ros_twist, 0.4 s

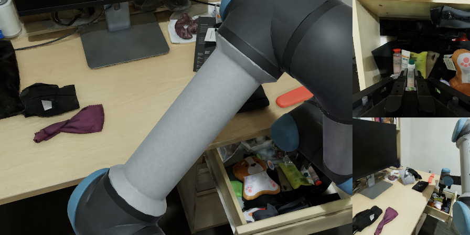R 301 -495 -130, 0 -1 -100, 0 100 -1, 12. Camera -194 32 851, 60 -19 -78, -30 -95 0

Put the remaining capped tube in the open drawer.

twist: {linear: {x: -0.001, y: -0.001, z: 0.000}, angular: {x: 0.00, y: 0.00, z: 0.00}}
gripper: {position: 0.004}
